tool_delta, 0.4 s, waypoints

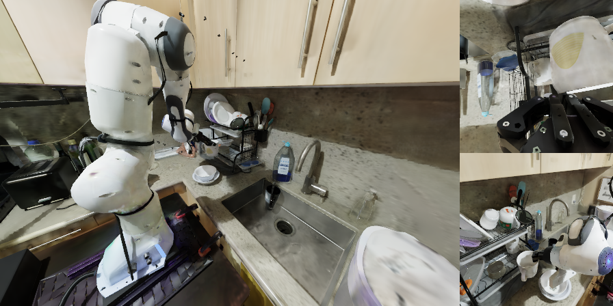R -106 332 868, 72 54 44, -44 -13 89, 8. Camera 561, 0 42 91, 100 -1 0

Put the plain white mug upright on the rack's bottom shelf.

R433497632508497503492
